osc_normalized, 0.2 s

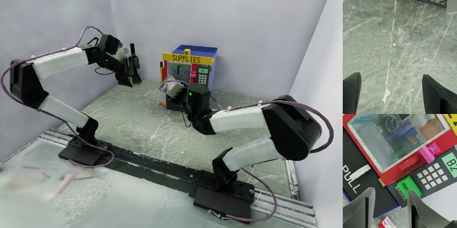R 234 -68 251, 80 59 8, 34 -57 75, 27. L 266 193 239, 72 -29 -63, 10 -85 52, 56. Camera -447 -266 627, 77 29 -58, 35 -94 0

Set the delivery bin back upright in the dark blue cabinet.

[0.006, -0.001, -0.003, -0.001, 0.007, -0.003, 0.37, 0.000, 0.000, 0.000, 0.000, 0.000, 0.000, -0.30]
